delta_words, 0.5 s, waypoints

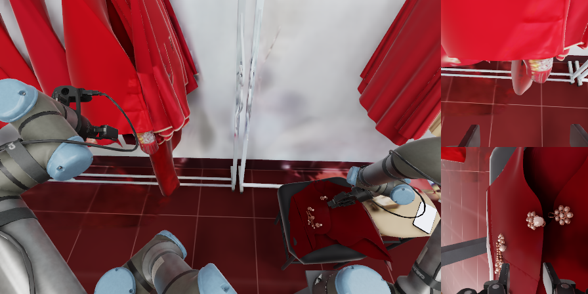R 515 1036 463, -73 67 -9, 67 74 8, 37. L -377 517 454, -2 87 49, 100 1 2, 88. Camera 1106, -2 78 62, 100 2 0

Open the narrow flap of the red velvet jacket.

R left 21 down 15 near 3 ccw 1
